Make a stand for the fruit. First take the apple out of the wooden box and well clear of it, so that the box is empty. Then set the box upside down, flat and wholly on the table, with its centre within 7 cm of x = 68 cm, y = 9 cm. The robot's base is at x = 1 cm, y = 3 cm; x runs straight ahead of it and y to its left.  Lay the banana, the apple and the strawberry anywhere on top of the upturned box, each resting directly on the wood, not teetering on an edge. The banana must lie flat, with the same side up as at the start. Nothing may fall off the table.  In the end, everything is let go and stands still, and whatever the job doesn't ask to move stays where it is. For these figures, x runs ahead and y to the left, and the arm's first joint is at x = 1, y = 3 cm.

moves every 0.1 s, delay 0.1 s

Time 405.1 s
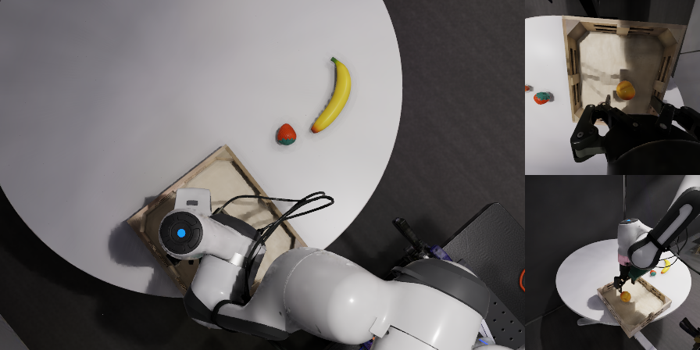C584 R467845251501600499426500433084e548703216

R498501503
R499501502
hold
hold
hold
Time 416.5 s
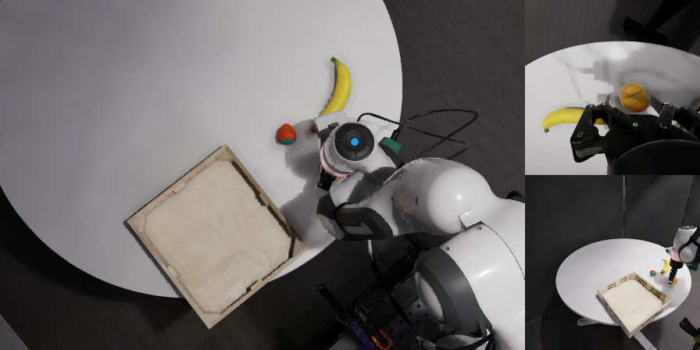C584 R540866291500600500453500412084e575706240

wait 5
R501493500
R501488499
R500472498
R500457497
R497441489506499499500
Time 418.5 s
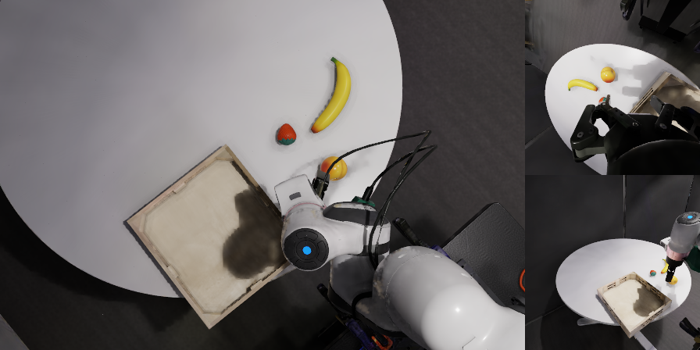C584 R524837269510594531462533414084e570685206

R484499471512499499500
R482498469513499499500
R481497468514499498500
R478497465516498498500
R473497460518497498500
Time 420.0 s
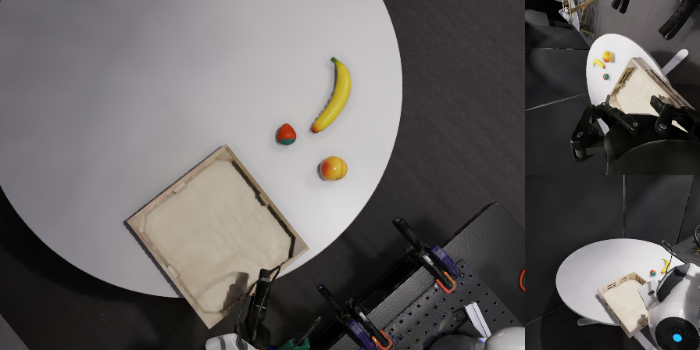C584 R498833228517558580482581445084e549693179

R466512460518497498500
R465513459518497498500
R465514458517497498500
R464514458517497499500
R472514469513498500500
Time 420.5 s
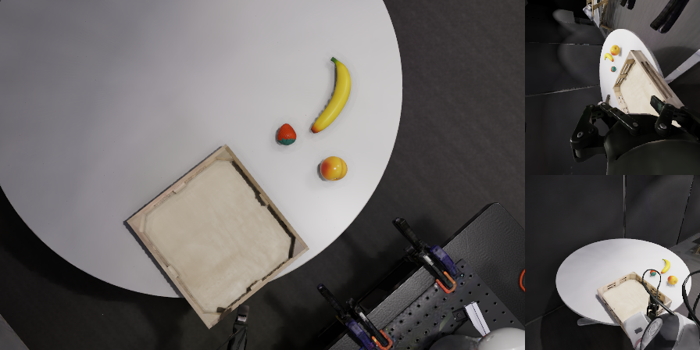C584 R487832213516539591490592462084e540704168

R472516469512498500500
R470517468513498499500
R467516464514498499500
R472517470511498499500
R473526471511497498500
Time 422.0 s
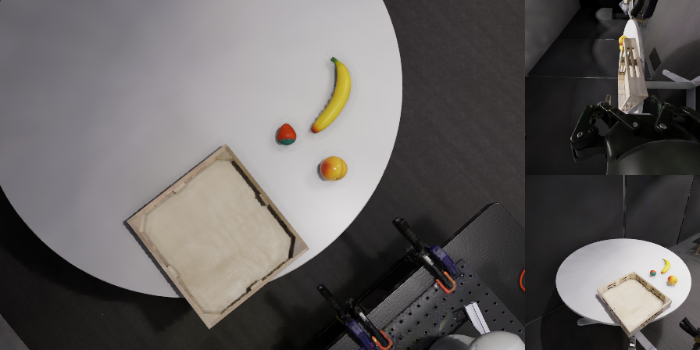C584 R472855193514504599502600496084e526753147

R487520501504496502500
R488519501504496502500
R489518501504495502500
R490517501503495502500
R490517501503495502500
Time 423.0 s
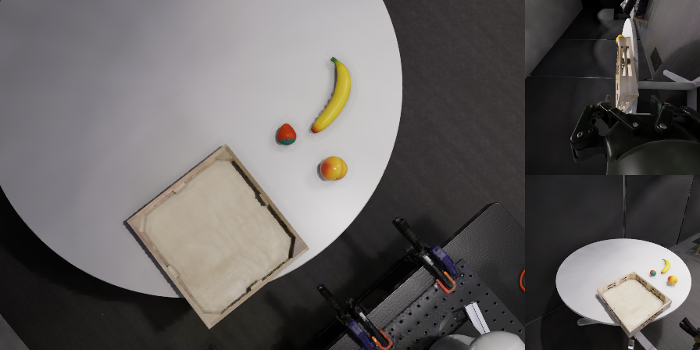C584 R472861194514502599502600498084e526762147

R490507500502495502500
R491507500502496502500
R492507500501496501500
R494506500501497501500
R496504501
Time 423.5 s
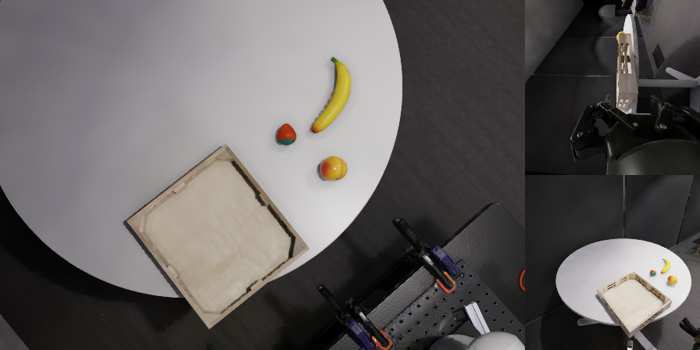C584 R470863194511499599501600501084e527765146

R497502501
hold
hold
hold
hold
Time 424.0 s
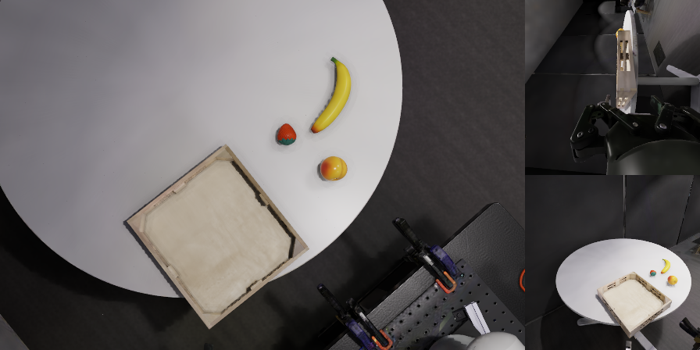C584 R469863195510499599500600501084e527766146

R502499501
R502499501
R502499501
R502499501
R502499501
R502499501
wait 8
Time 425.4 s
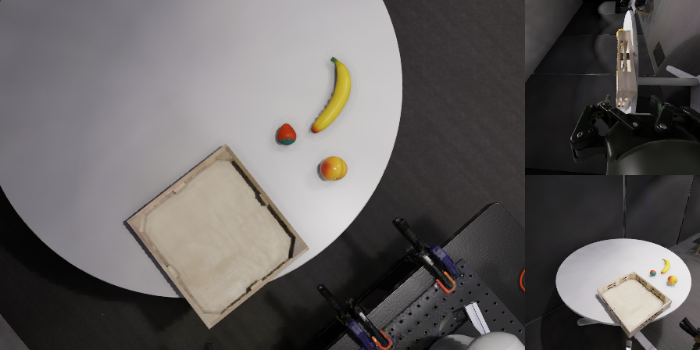C584 R469863195510499600501600501084e527765146

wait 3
R500501506
R501500513
R501500523
R501498530
R500496531
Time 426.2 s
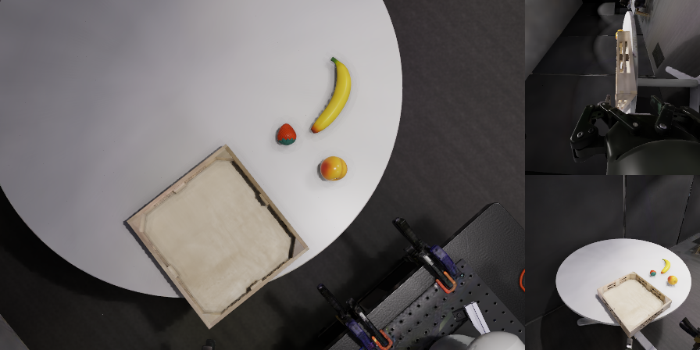C584 R470864199511500599501600500084e526764148

R500495526
R500495521
R499495516
R499495513
R498495512
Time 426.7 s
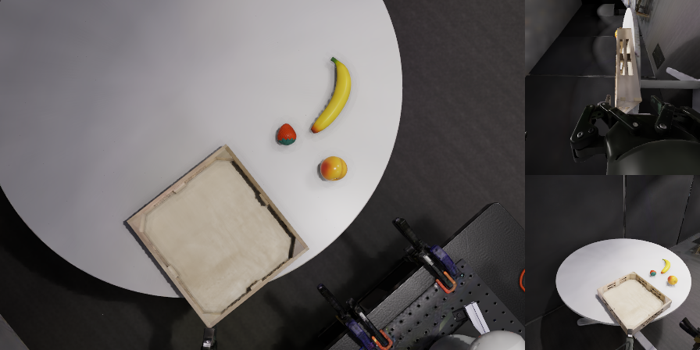C584 R471864207512501599501600499084e524761151

R498496512
R497496511
R497496511
R496496511
R496496509
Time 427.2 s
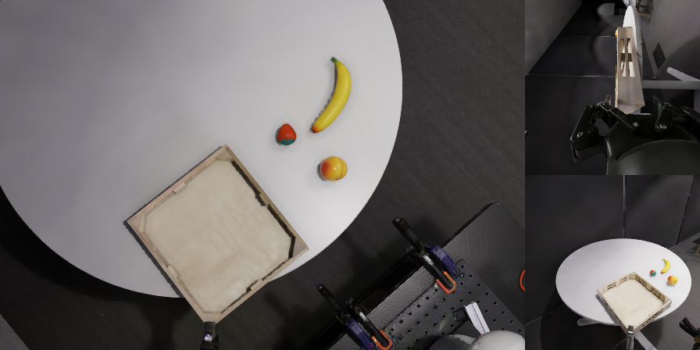C584 R472863210511501599501600499084e524760152

R496496507
R496496504
R496496503
R496497502
R496497502501498501460
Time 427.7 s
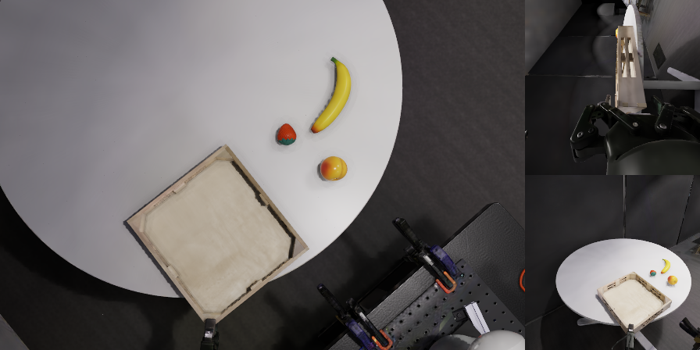C584 R472863211511501599501600499084e523759152

R496497502501498501460
R497497501501498500460
R498498500501499500460
R499499498501499500460
R500498498501499500460
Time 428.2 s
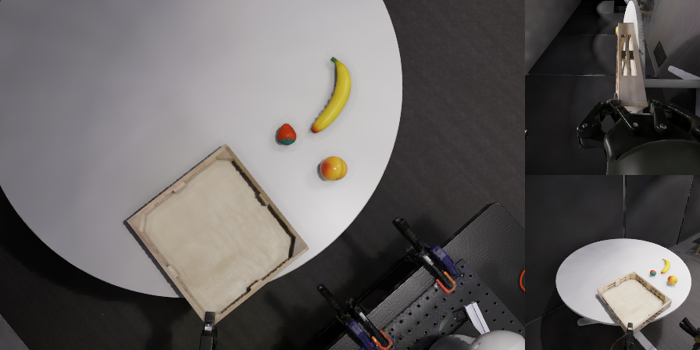C584 R471863212510500600501600499054e523759152

R499498499501500500460
R499498499501500500460
R499498500
R499498500
R499498500
R500498501
R500498501
R500498501
R500498500
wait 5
R501491501499500500490
R500483501
R499461504494499500490
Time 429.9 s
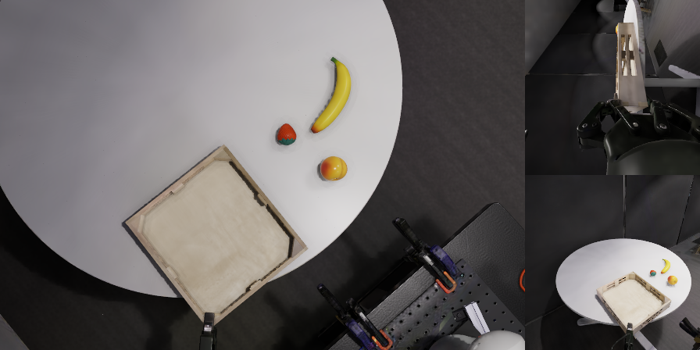C584 R470862212509500600500600500054e524755152

R499441507489498500490
R497424513483496499490
R496415519479493499490
R496414528475490498490
R498417534473487497490
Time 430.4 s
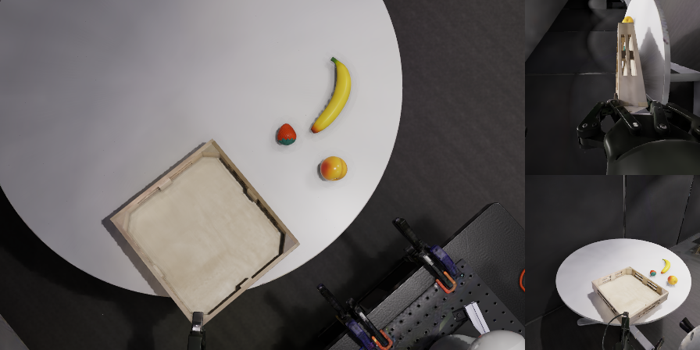C584 R464840215506514599497599487054e528732157

R498423539473483496490
R498427540473481496490
R497432539474478495490
R495436536475477495490
R493440533476476494490
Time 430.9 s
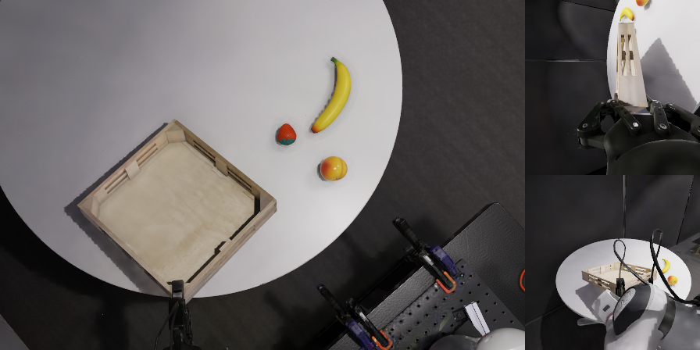C584 R458814232489543590506591458054e544698174

R491442531477475494490
R489445528479474494490
R487447527481473494490
R486451524483472493490
R486454522483472493490
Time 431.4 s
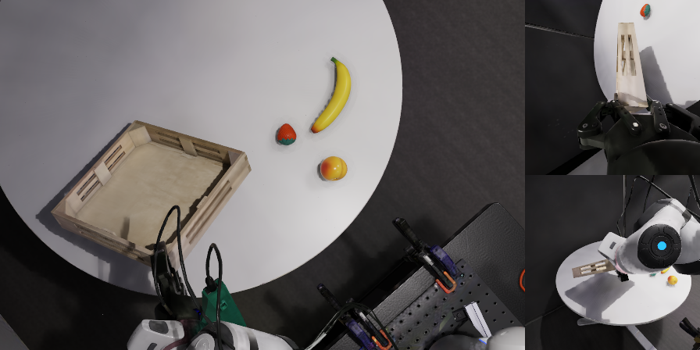C584 R453796248472566570527576440054e563684187

R485458518484474492490
R486467510489479496490
R483468508491480497490
R483474502493484499490
R482472504492483498490
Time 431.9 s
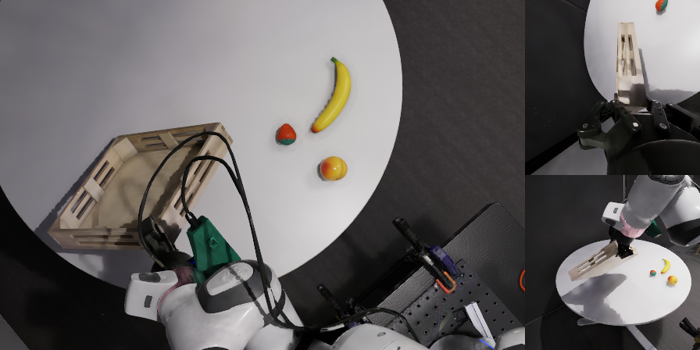C584 R452788256467579551548561437054e569682192

R482473503494484500490
R481469507494482499490
R482470507495484501490
R481466511494481498490
R480464514493479496490
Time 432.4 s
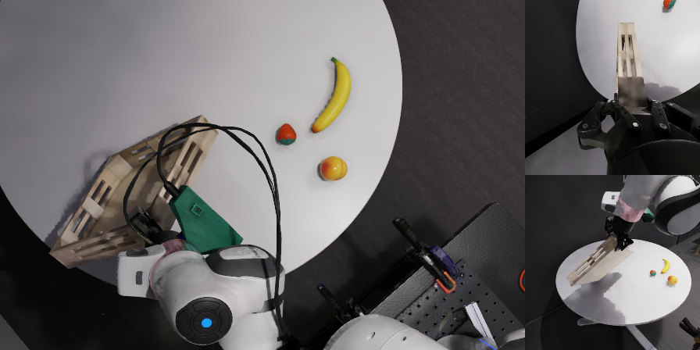C584 R450784259465586537562551440054e570682194

R480462516493476493490
R478462518493474492490
R477465518493474492490
R476470518494474492490
R476474517494474491490
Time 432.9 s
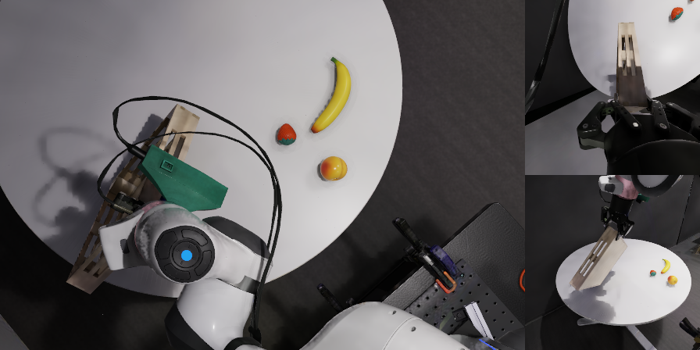C584 R449774263471594516584533457054e568683198

R477477516495474491490
R478479514496475490490
R478480512497475490490
R480482510497475490490
R482484509498475490490
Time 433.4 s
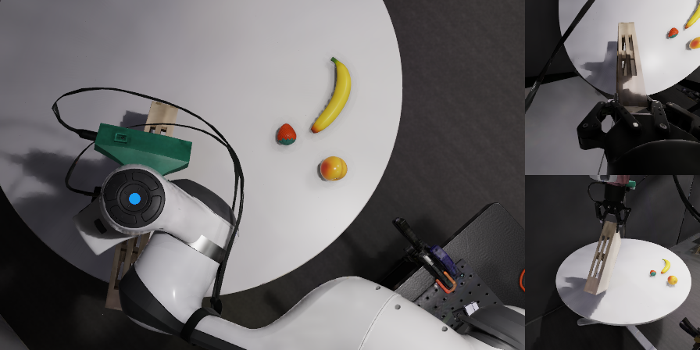C584 R448770264487599502598514485054e560689204

R485486508500475489490
R488488509502476489490
R489490509503476489490
R490492508504476489490
R491494507505476488490
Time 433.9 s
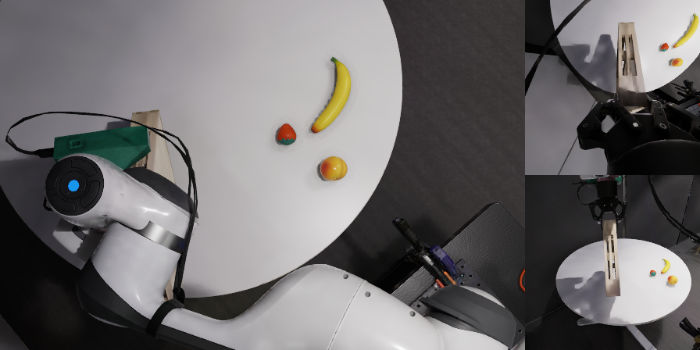C584 R448768262505600499598495517054e551697208

R492496505506476488490
R492498504507476488490
R493500504508476489490
R494502504509476489490
R496503503510476489490
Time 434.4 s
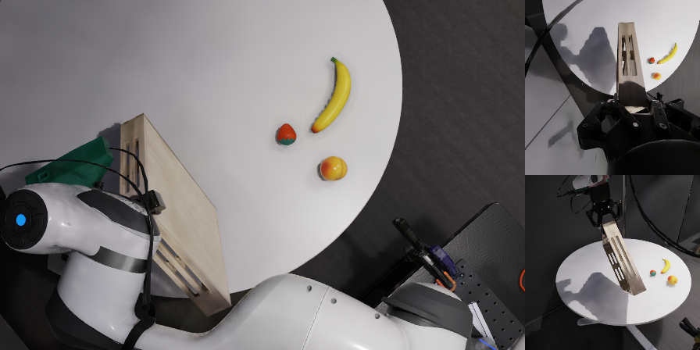C584 R449771260523597509586476545054e543704207

R498506503511476489490
R499508502512476489490
R501512501513477489490
R503515500514477489490
R503520499515477490490
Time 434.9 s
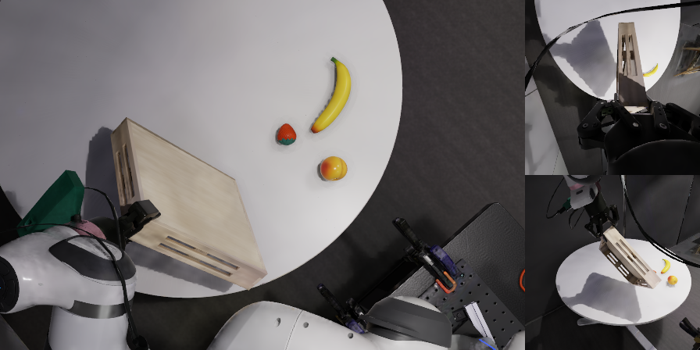C584 R450776257535589528564455562054e540705202

R503523499516476491490
R504526499518476491490
R506527498519476492490
R507530498520477492490
R507533498520479493490
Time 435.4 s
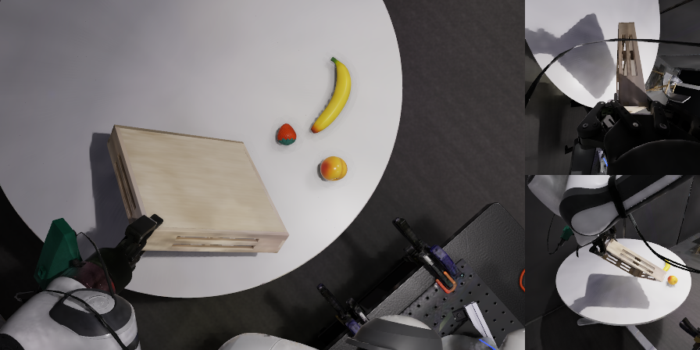C584 R451789254538575554537434565054e538705196

R505523500516484497490
R503525501515487498490
R500528503515488499490
R498531504516489499490
R496537503516490499490
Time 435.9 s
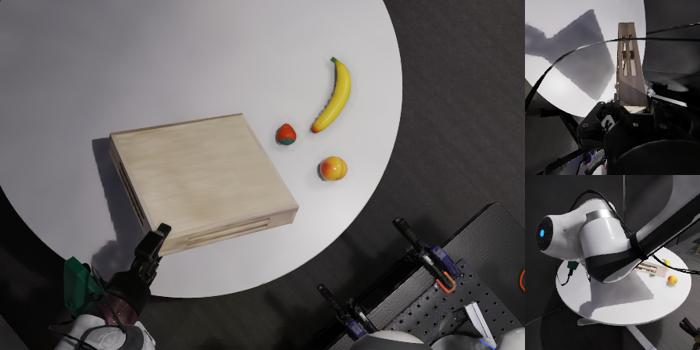C584 R455802253535560572521420556054e536706192

R493536503515492500490
R491532503513493501490
R490525504511494501490
R490518504509495502490
R489512504507496502490
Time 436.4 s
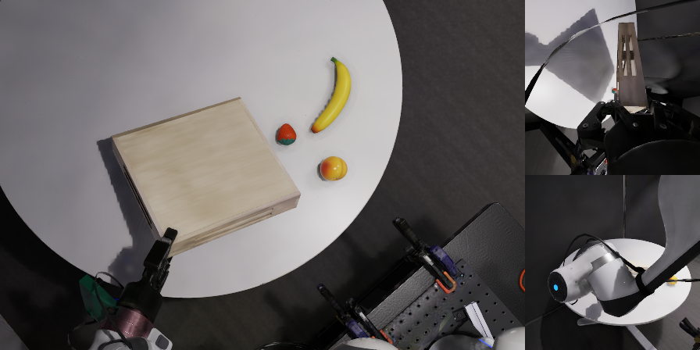C584 R456815252533547582513412546054e531713189

R489508504506496502490
R488506504506497502490
R488506504506497502490
R488506504506498502490
R489506504506498502490
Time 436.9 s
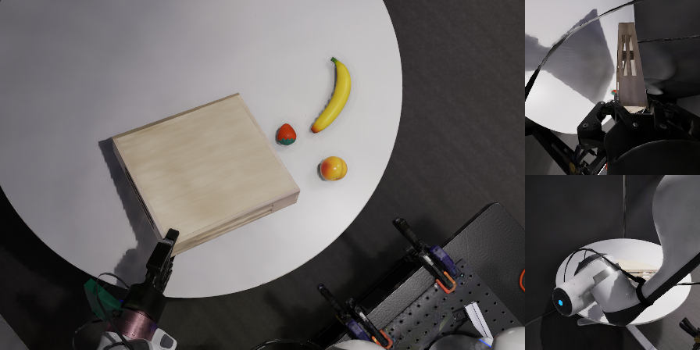C584 R456819252532544584511410543054e529716188

R489504504506498502490
R490500504505498502490
R490497503505498503490
R490495503504498503490
R491494503504498503490
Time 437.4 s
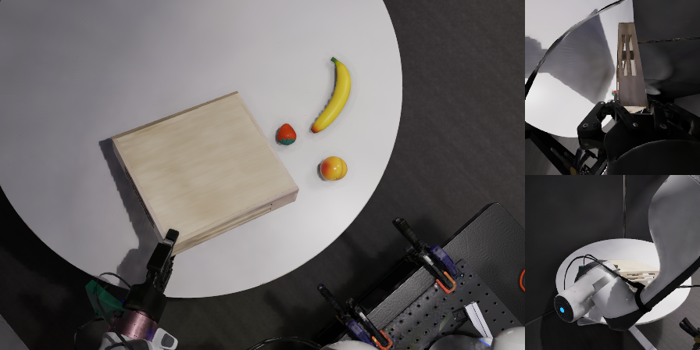C584 R456822252532542585511409541054e528719187

R491494503503498502490
R493495502503499502490
R495498501
R498500500
hold
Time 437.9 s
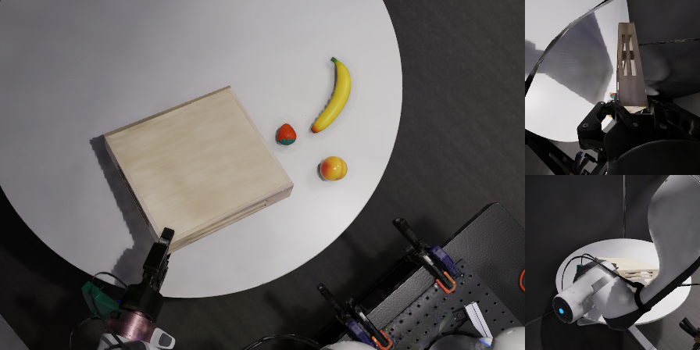C584 R453820253530540587513408538054e527719187

hold
hold
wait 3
R500505500501500499490
R500511500502500499490
R500525500506500498490
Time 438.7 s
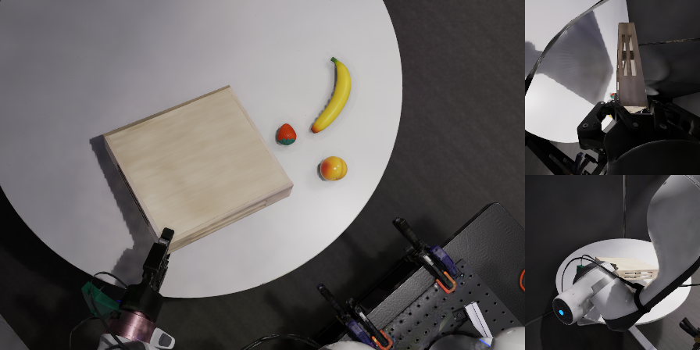C584 R454821253530539587512408537054e526722187

R500538500509500497490
R499534500508500497490
R497539501509500497490
R496540502510500497490
R495531503509500498490
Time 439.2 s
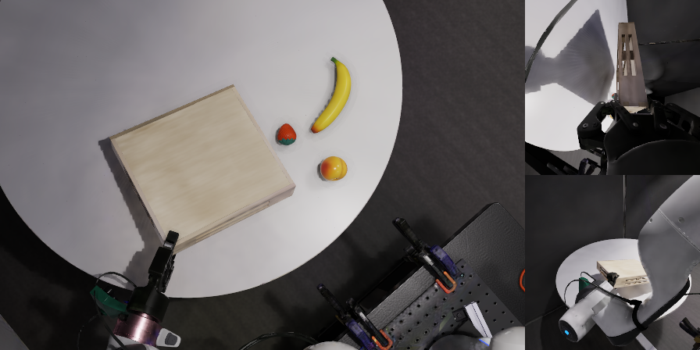C584 R455833253531530590509405529054e522733185

R496533503510500498490
R496534503510500498490
R496531503509500498490
R496530503509500498490
R496522503507500498490
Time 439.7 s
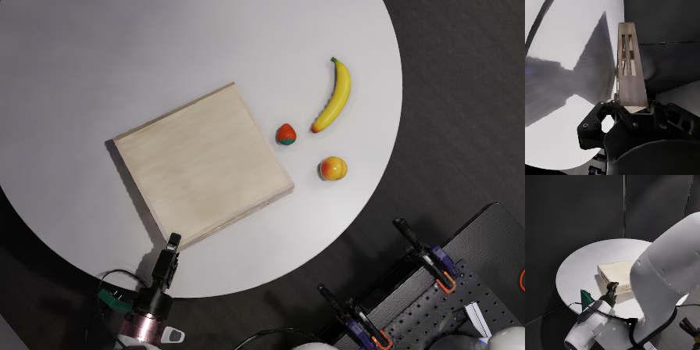C584 R455845253531520593506402519054e519748182

R496515503505500498490
R497508503503500499490
R497503503
R498501503501500499530
R499500503501500499530
